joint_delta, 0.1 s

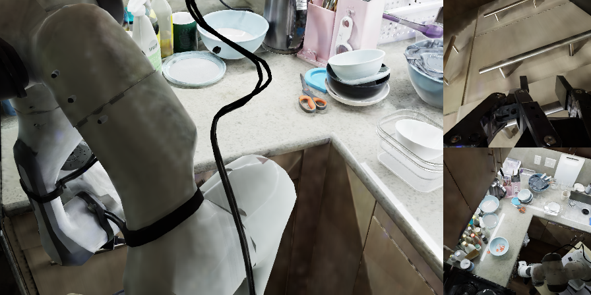R joints 66 42 -15 -144 -2 204 49, 337 357 -100, 30 17 -94, -19 98 11, 36. Camera -387 -75 784, 76 14 -63, 18 -98 0

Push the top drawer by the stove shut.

R506508490506506519497500
